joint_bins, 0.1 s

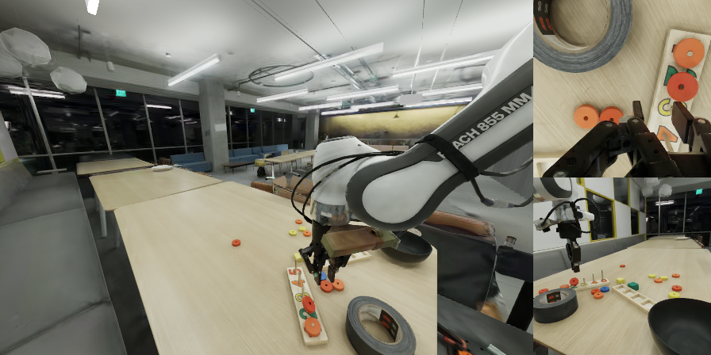R joints -6 -10 24 -147 6 138 46, 418 137 103, -2 1 -100, 53 84 0, 31. Camera 273 485 460, 68 -69 -25, -71 -70 -1

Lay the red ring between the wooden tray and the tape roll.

129 130 128 130 127 128 116 163
